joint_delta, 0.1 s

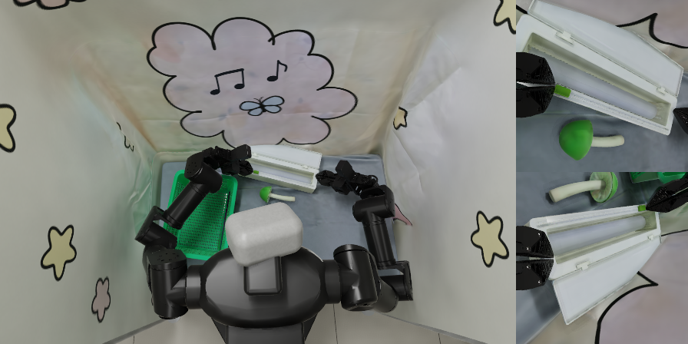R joints 11 -32 -6 -115 5 34 63, 407 -247 87, 41 58 -70, 82 -57 0, 0. L joints -29 26 -40 -102 -19 46 -73, 444 32 89, 4 -56 -83, -100 -7 0, 0. Camera 18 -1 1388, 31 0 -95, -4 -100 -1

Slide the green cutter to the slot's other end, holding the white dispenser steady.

R503500501501502505499500 L508478490486491527514500
